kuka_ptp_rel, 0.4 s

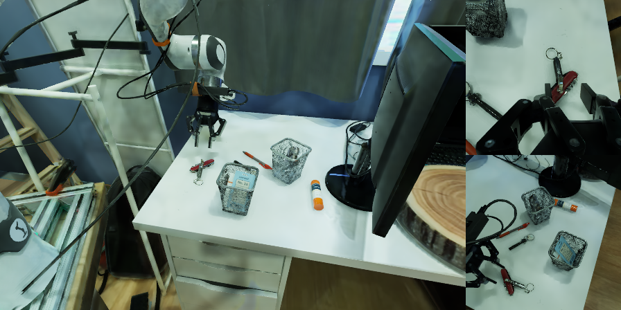R joints 36 49 13 -87 -20 98 -6, 396 354 84, -27 -54 -80, -90 44 1, 43. Camera 308 -313 500, 23 79 -57, 96 -28 0

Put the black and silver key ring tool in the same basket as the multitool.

PTP_REL {A1 0.56, A2 0.32, A3 -0.93, A4 -4.95, A5 -2.13, A6 5.58, A7 -0.65}
GRIP(42.2)
